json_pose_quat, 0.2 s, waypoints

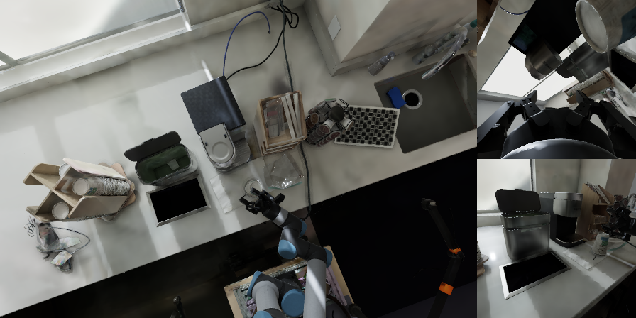R 516 29 227, 78 59 22, -25 61 -75, 85. Camera 534 61 1531, 11 -4 -99, -35 -93 0
{"arm": {"position": [0.516, 0.029, 0.227], "rotation": [0.776, -0.431, 0.451, -0.092], "gripper": 0.085}}

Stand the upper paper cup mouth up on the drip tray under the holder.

{"arm": {"position": [0.521, 0.021, 0.233], "rotation": [0.808, -0.268, 0.522, -0.049]}}
